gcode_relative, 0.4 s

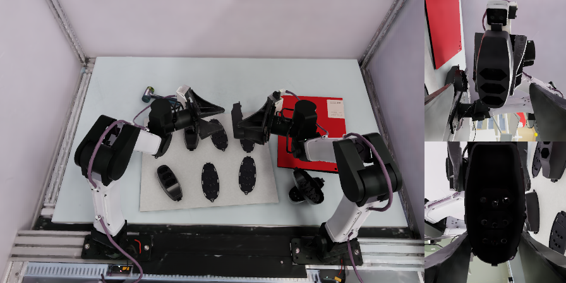R 328 -57 164, 29 95 -10, 1 -11 -99, 53. L 367 12 159, 38 -92 -3, 5 -1 100, 87. Camera -160 21 945, 49 1 -87, 2 -100 0

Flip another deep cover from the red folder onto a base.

T1 G91 G1 X-4.1 Y2.7 Z-0.3 A-0.8 B-0.2 C1.1 S12.3
T2 G91 G1 X0.1 Y-0.2 Z0.0 A0.0 B-0.1 C0.0 S87.2
